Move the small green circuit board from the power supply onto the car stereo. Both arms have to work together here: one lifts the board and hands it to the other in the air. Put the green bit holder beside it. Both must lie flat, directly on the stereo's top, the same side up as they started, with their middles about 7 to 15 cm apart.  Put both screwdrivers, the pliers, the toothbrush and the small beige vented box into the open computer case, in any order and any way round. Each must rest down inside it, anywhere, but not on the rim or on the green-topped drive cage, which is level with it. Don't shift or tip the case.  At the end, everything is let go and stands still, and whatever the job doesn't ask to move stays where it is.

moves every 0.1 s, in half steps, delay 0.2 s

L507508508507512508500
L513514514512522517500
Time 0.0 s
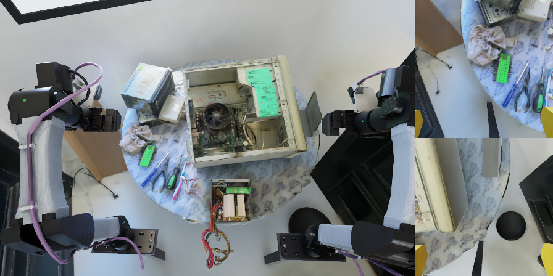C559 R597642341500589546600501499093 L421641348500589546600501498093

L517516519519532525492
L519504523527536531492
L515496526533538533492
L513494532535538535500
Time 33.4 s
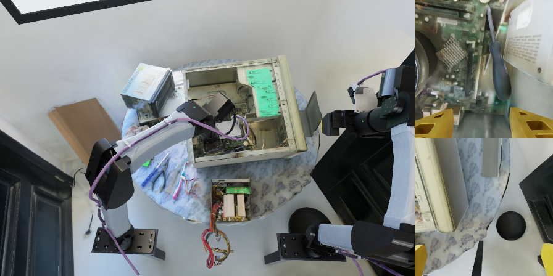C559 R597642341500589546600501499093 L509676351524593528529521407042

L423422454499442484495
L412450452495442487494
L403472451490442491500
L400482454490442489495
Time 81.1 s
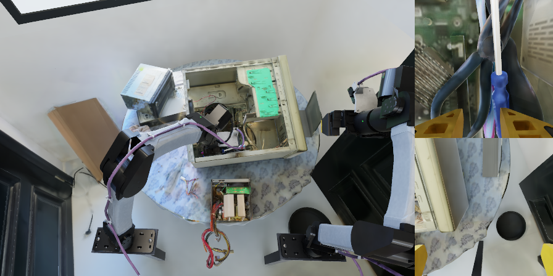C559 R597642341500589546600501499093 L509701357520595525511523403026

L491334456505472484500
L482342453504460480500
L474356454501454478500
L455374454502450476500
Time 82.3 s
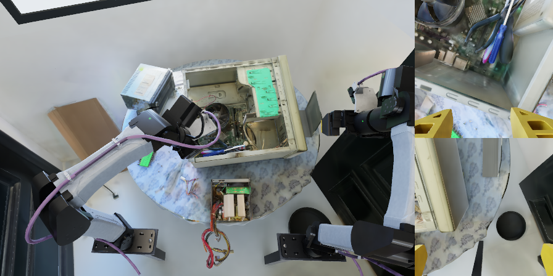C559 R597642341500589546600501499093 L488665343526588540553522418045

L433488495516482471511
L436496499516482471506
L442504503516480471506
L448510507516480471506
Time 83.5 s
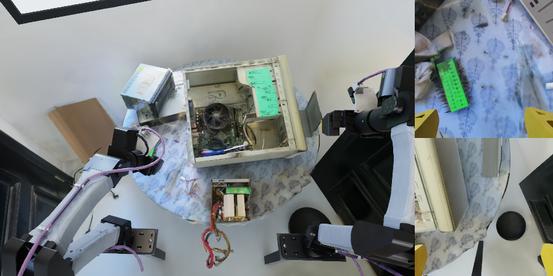C559 R597642341500589546600501499093 L450686343520581555586512451068

L476512540522474478500
L477512538520476478500
L483510536517480482500
L490502533516484484500
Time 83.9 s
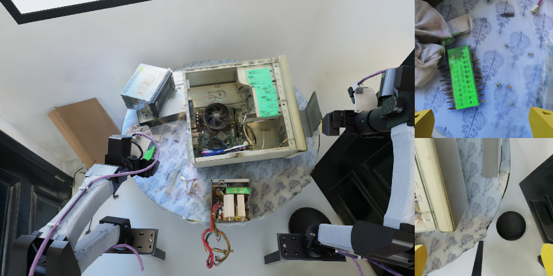C559 R597642341500589546600501499093 L443695345516578560593508465074

L494496532516488484500
L495492529516490486500
L496492525514490487500
L500492523513492487500
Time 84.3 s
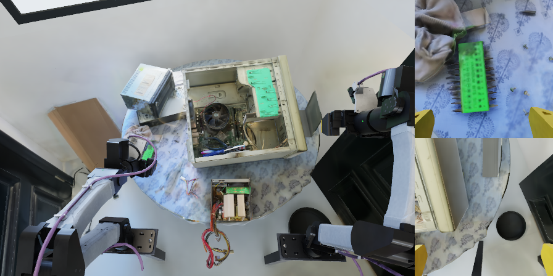C559 R597642341500589546600501499093 L439700347513577563596505474074

L499492522511494488500
L498492520511494490500
L498492520511494490500
L502488518511496490500
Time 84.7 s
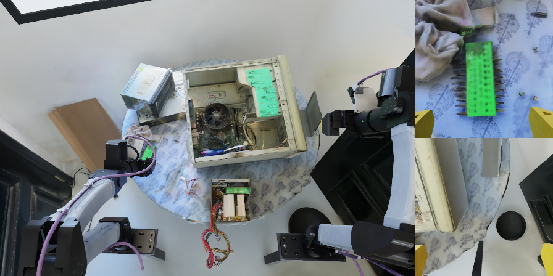C559 R597642341500589546600501499093 L437702348512576564598504478074

L504484518509498490500
L508482516509498490500
L509482514510500492500
L509482514508500493500
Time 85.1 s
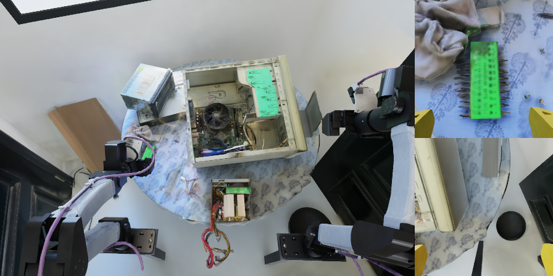C559 R597642341500589546600501499093 L436703349511575565598503480074

L508484512508500493500
L508484510508500493500
L507486508507500496500
L504490505
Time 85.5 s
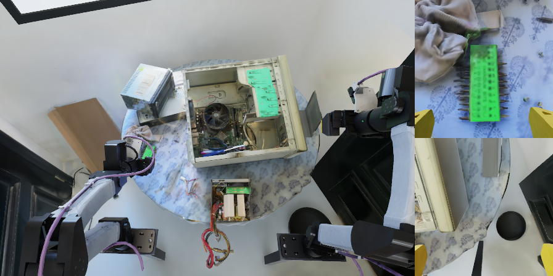C559 R597642341500589546600501499093 L436702349512574567598501481074

L503492503
L501494502
L500496500
L500496500
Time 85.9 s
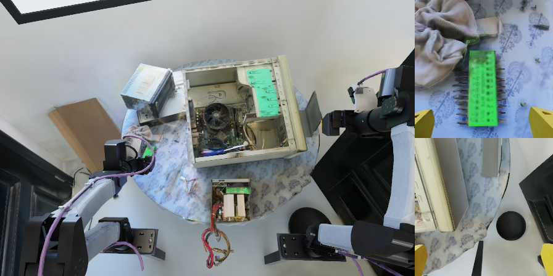C559 R597642341500589546600501499093 L437701350513572568598500481074

hold
hold
hold
hold
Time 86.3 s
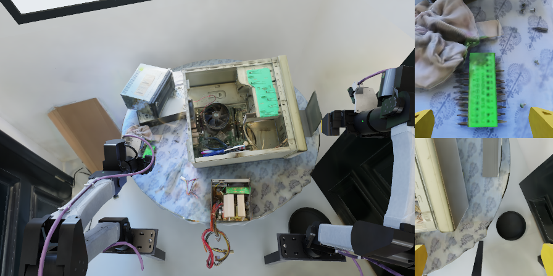C559 R597642341500589546600501499093 L437700350513572569598500481074

L500526500
L501548502498502501500
L499562504
L501558510
L504540518
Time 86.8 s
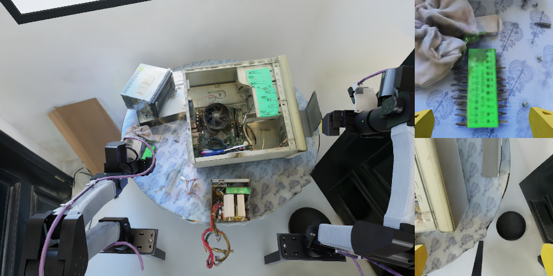C559 R597642341500589546600501499093 L437705350513572568598500481074

L503530522506502500500
L502522518
L500520513
L501512508
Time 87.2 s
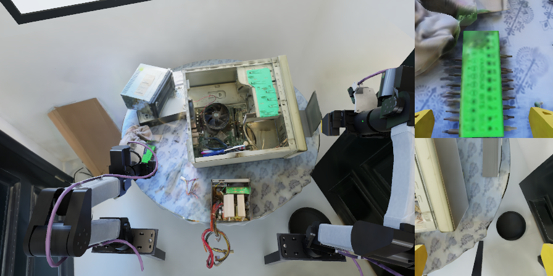C559 R597642341500589546600501499093 L437713350513573567598500481074

L502510506
L503508501
L502510499
L501512496496502501494
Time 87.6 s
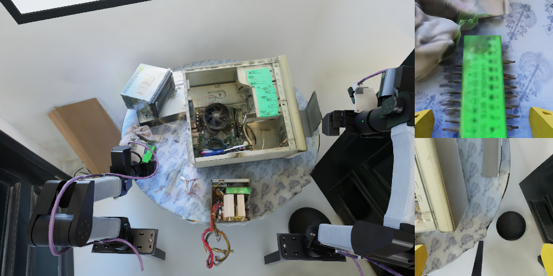C559 R597642341500589546600501499093 L437713352513571569598500481074

L501514496494502502494
L501512496496500501488
L501508497496500501488
L500502500498500501488
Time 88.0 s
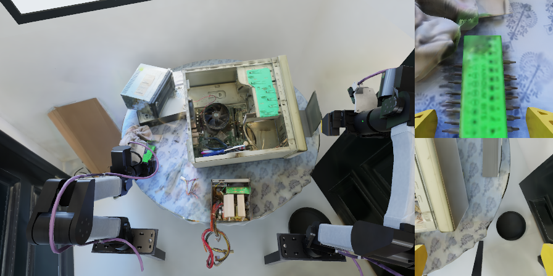C559 R597642341500589546600501499093 L437714352513572568598500481067

L500502500498500501488
L500502500498500501494
L500502500498500501494
L500480500498500501494
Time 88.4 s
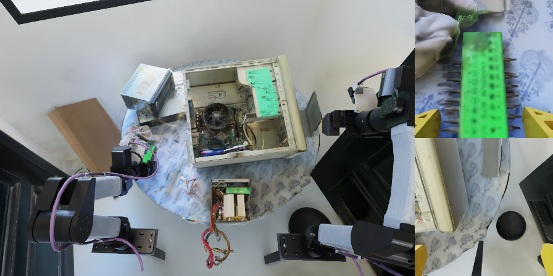C559 R597642341500589546600501499093 L437714352513572568598500481063

L500458500498500501504
L500426500
L499398504
L498374513
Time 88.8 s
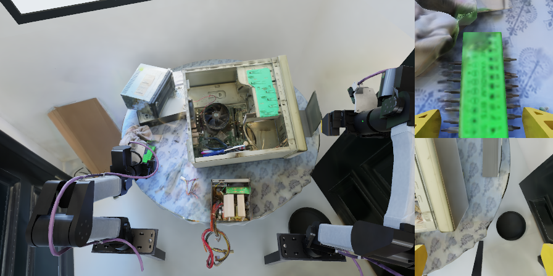C559 R597642341500589546600501499093 L437713351513573567598500481063

L496370512
L493374517
L491378522494500500500
L493394522
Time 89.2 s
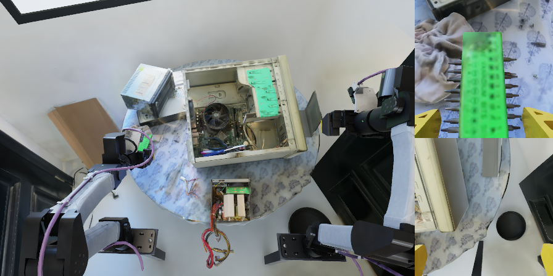C559 R597642341500589546600501499093 L437694355513571569598500481063

L491410518
L491450505494500500500
L494476496494500500500
L495488491
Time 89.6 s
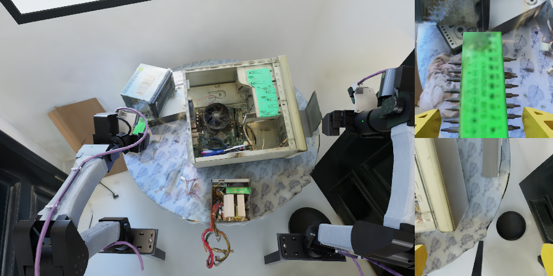C559 R597642341500589546600501499093 L437678361513571569598501481063

L497484497
L496478501
L495476504
L496476506
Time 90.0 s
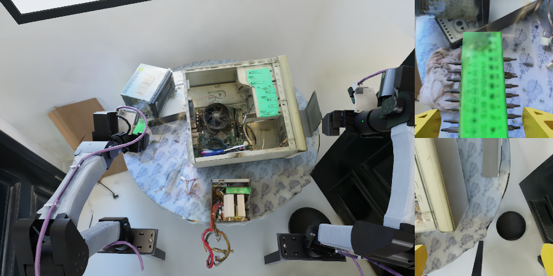C559 R597642341500589546600501499093 L436679360513574566598500481063

L498480505
L501486502
L500492500
L500492500
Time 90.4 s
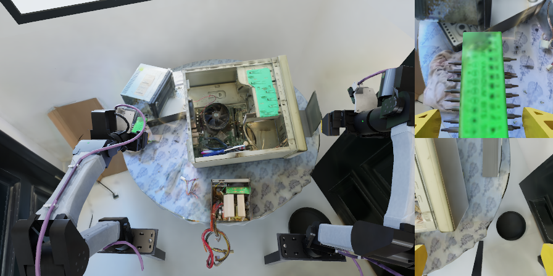C559 R597642341500589546600501499093 L436677360513573567598500481063

L500492500
L500492500
L500494500
L500494500
hold
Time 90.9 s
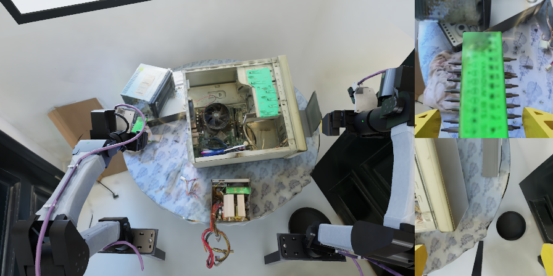C559 R597642341500589546600501499093 L436676360513573567598500481063

hold
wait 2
R482506485500484500495 L485492524500504500500
R462512469499470498495 L470484548
R462512469500470500500 L473488550
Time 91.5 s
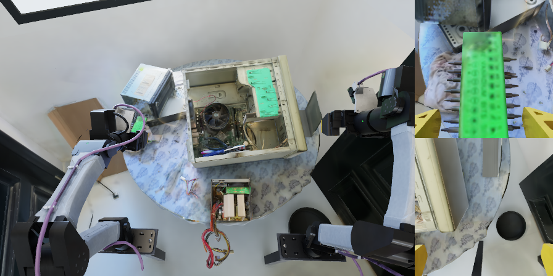C559 R597642341500589546600501499092 L436675360513572568598500480063

R454508465502466499495 L472500554496508499500
R454506463503464501495 L473506556495512498500
R448514461500460500500 L464500567495512498500
R445514457500456500494 L463498572496514499500
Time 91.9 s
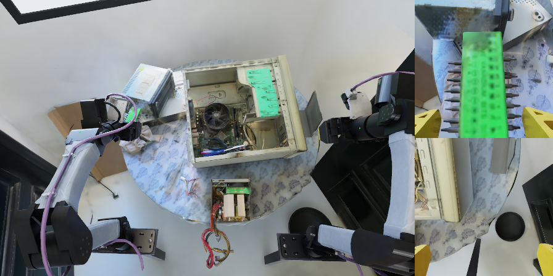C559 R593644337496589545599499511086 L430670368514571569598501480063

R445514456498456501494 L467500570495516498500
R444516454499456503500 L468504568493516498500
R445516451497456503494 L475512568492514496500
R444518447496456501494 L482516572490514497500
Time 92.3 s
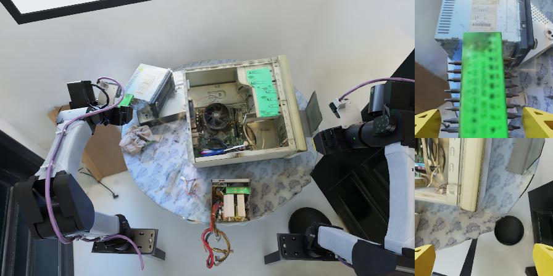C559 R587646332489589545596498528079 L422665381516569571597502477063

R445518449496456501500 L487520574490512495500
R444520447494456502494 L499528577490510495500
R446520447494458502494 L509536577488508496500
R446520449494458502500 L518542576488506496500
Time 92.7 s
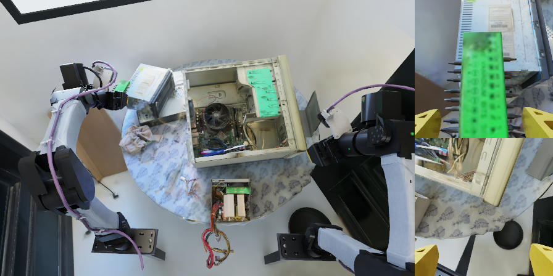C559 R580648327481589542588497547072 L417661394519568571596503472063

R446522449494458502494 L527546579488504496500
R446524449495458504494 L538550580488504496500
R448526448495460504500 L540552581486502496500
R445528449494458502493 L536554581486498496500
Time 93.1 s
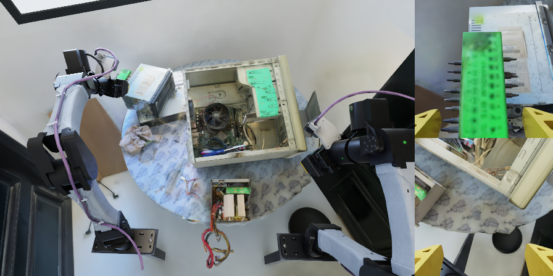C559 R573650322474589537578497563064 L418660408521567571595503469063

R441532452496456501493 L530558581484494497500
R448530459496460501500 L525560566482494498500
R445536464499460503494 L523572562482494498500
R437540469501456504494 L524582557482494498500
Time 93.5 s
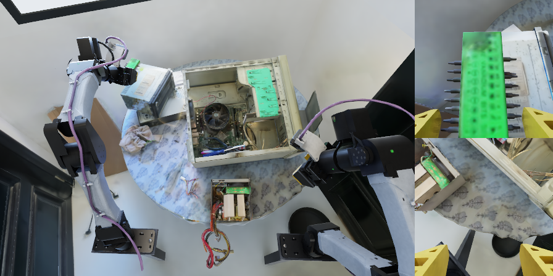C559 R565655315468590528563498578056 L423660422523566571594503467063

R446532478502464506500 L519582542482492498500
R445536487504466505500 L517592530482494498500
R441540495506464506500 L513594521483494500500
R440544493506464504500 L509588520485494501500
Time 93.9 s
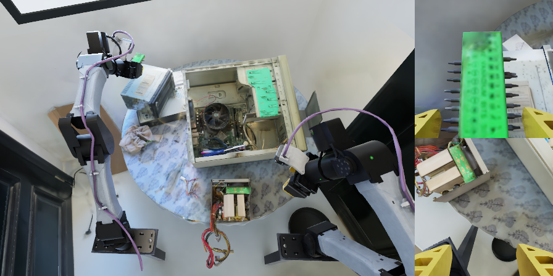C559 R558662310464592519546500589051 L426663431523567571594502467063

R441550499506466504494 L506580519487494500500
R437556509504468507494 L508572516489496499500
R434568512504468505500 L507564514494496500500
R447550512504476505500 L507558514494496500500
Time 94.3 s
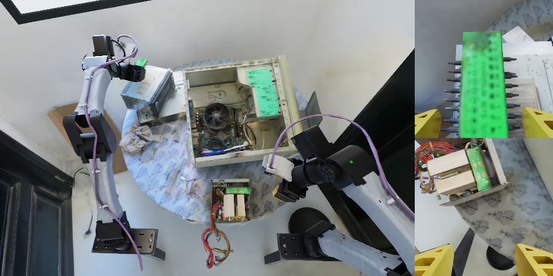C559 R550669308461591513530500595047 L427669432523570568595500468063

R446548516504476507500 L507558514494496500500
R447546518505478509500 L506556513494496500500
R446556514502476506500 L506558513494496500500
R451552511502478506500 L506558513494496500500
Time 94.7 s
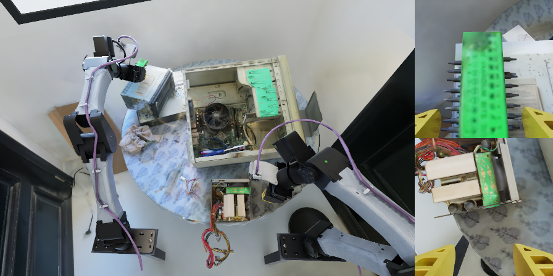C559 R543679309461592508519500598045 L427670432523570568595500468063

R461532509503482508500 L506554511494496500500
R467526507503484508500 L503546508494498500500
R470524504503486508500 L499526503
R470528500500486506500 L496502501
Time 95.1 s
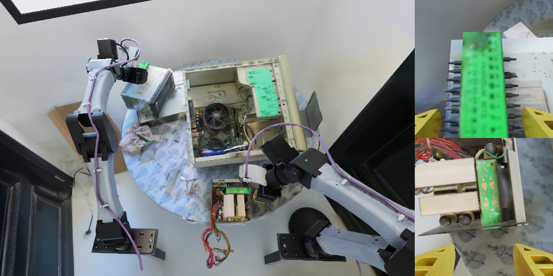C559 R538686311461592505511499599045 L428675433522571567595499469063

R473526496499486504500 L497498499
R476522498499488504500
R478520497498488505500
R480522496498488505500
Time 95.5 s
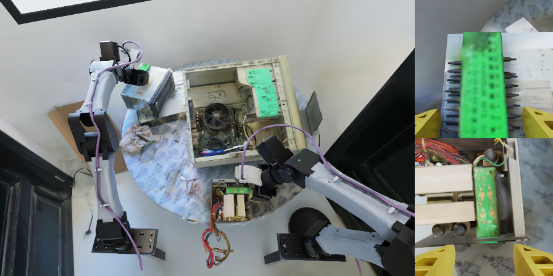C559 R535689313460591505507498600045 L428677434522571567595499469063

R481522494497488503500
R482518491497490503500
R486514490497492503500 L499498498500500500516
R490510491497492503500 L501498497500500500516
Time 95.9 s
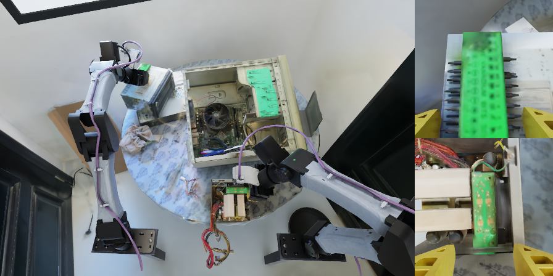C559 R533691313459591504505498600045 L428677434522571567595499469063

R492510490497494503500 L501498497498500501511
R492510490495494504500 L501498496
R492510490495494504500 L499498496
R494508489496494501500 L499498496
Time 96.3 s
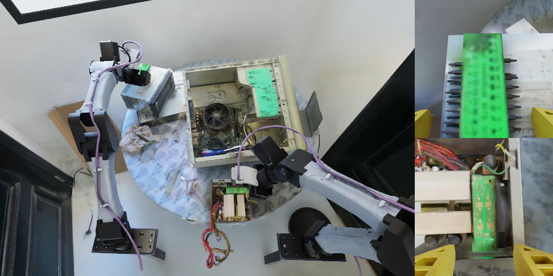C559 R533692313459591504504497600045 L428677434522571567595499469077

R496504493 L499498496
R497502497 L501498496
R499500498 L501500496
L499502496
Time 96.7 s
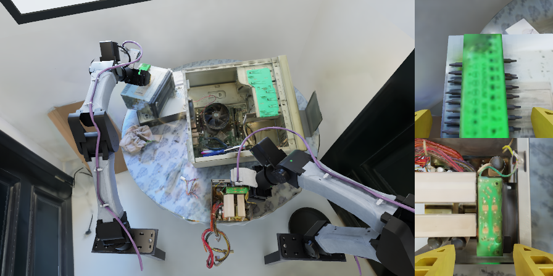C559 R532693312458591502501499600045 L428677434522571567595499469077

L499502496
hold
L499506498
L500504500
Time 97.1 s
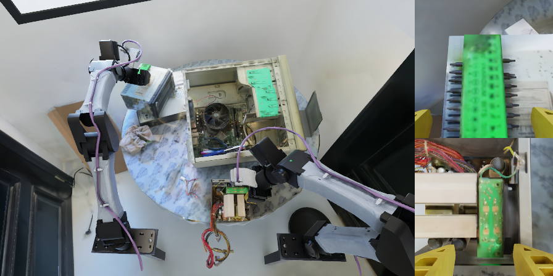C559 R532693312458591501501499600045 L428676434522571567595499469077

L500504500
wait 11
R501512504 L499476498
R502522506 L499450496
R500528506500502500500 L492434477
R498528511 L486438454
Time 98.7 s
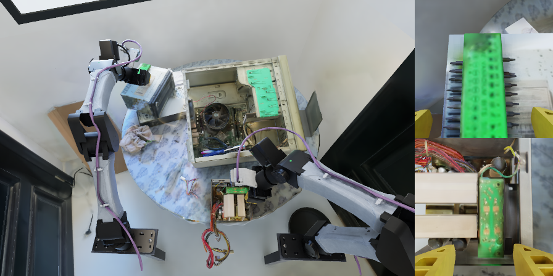C559 R532693312458591501501499600045 L428675434522571567595499470077

R496522514 L482460424494500500500
R494516515 L476444405
R494512515 L475420420509502501500
R496510512 L474402431519504500500
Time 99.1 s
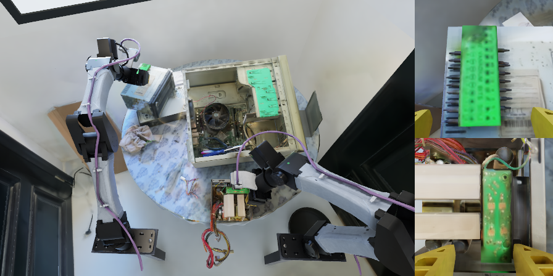C559 R532697311459591500501500600045 L427675428522576562595497470077

R498508511 L477410432521506499500
R499506509 L481426420518506498500
R499506509 L488434447518506498500
R500506506 L497430448523510499500
